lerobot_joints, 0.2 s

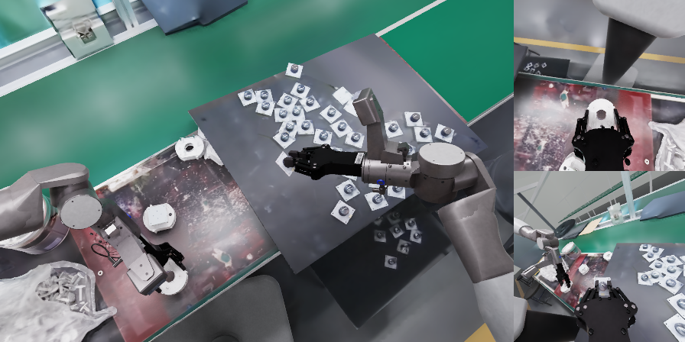R joints -31 60 24 -107 61 32 50, 373 -263 186, 45 81 -38, 66 -59 -47, 19. L joints -94 28 127 -101 -31 -11 -54, 223 36 49, -49 -28 -82, -51 86 1, 57. Camera 126 -125 785, 37 -10 -93, -23 -97 1
{"right_j1.pos": -31.1, "right_j2.pos": 59.7, "right_j3.pos": 24.0, "right_j4.pos": -107.3, "right_j5.pos": 61.0, "right_j6.pos": 32.3, "right_j7.pos": 50.4, "right_grip.pos": 27, "left_j1.pos": -94.5, "left_j2.pos": 28.2, "left_j3.pos": 127.4, "left_j4.pos": -100.6, "left_j5.pos": -31.4, "left_j6.pos": -11.3, "left_j7.pos": -53.9, "left_grip.pos": 81}

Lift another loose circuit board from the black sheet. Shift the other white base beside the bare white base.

{"right_j1.pos": -24.8, "right_j2.pos": 56.9, "right_j3.pos": 19.5, "right_j4.pos": -106.5, "right_j5.pos": 65.6, "right_j6.pos": 34.9, "right_j7.pos": 48.5, "right_grip.pos": 0, "left_j1.pos": -94.1, "left_j2.pos": 32.1, "left_j3.pos": 127.4, "left_j4.pos": -104.2, "left_j5.pos": -34.1, "left_j6.pos": -4.7, "left_j7.pos": -49.1, "left_grip.pos": 23}
